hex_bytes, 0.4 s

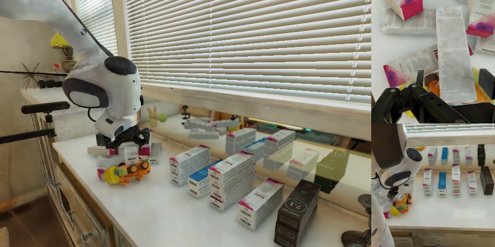R -206 291 663, -17 85 50, 96 2 29, 73. Camera 388, -1 28 96, 100 2 0

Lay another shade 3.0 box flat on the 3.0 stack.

7FB8048777FC8027E929B
